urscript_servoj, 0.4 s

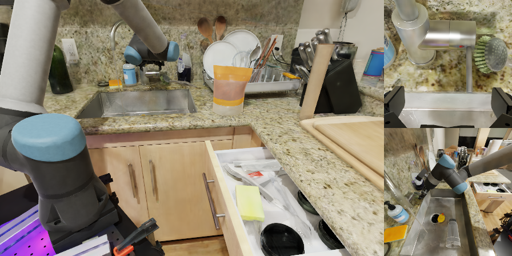R joints -152 -59 95 -163 -73 -21, 574 532 113, 37 52 -77, 81 -58 0, 85. Camera -35 -465 358, 60 65 -47, 74 -67 0
servoj([-2.6588, -1.0342, 1.6638, -2.8437, -1.2787, -0.3655])
rq_move(0)

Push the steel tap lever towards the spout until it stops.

halt
